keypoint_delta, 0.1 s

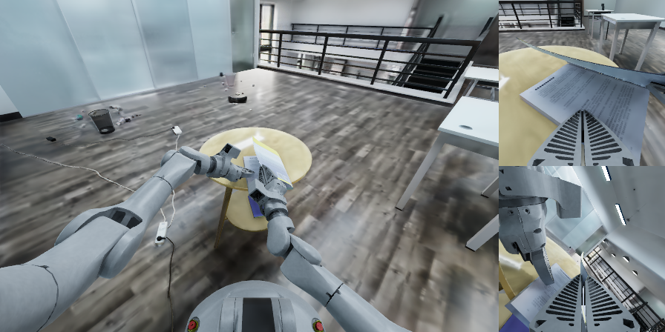R 58 473 634, -11 0 99, 68 -73 7, 3. L 12 556 707, 63 57 53, 64 1 -77, 0. Base. Camera 584, 0 59 81, 100 0 0

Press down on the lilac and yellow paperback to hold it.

R508490501502497500497505500 L499504499502502495497502502 B500500500
